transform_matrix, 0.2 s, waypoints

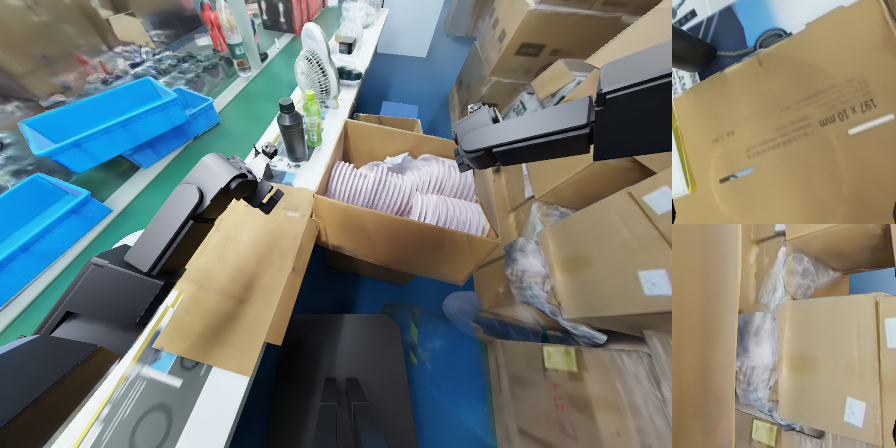R 617 -397 208, 20 -79 -58, -17 -62 77, 99. L 555 223 151, 55 -2 -84, -52 -79 -32, 99. Base. Camera 218 25 543, 50 0 -87, 0 -100 0
right matrix: 0.964 -0.170 0.204 0.617 0.058 -0.616 -0.786 -0.397 0.259 0.769 -0.584 0.208; gripper: 0.099
left matrix: 0.653 -0.524 0.547 0.555 -0.616 -0.788 -0.020 0.223 0.441 -0.324 -0.837 0.151; gripper: 0.099
base: 0.000 0.000 0.000

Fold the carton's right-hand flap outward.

right matrix: 0.959 -0.185 0.215 0.577 0.043 -0.655 -0.754 -0.533 0.281 0.733 -0.620 0.255
left matrix: 0.652 -0.524 0.547 0.555 -0.615 -0.788 -0.021 0.223 0.442 -0.323 -0.837 0.151
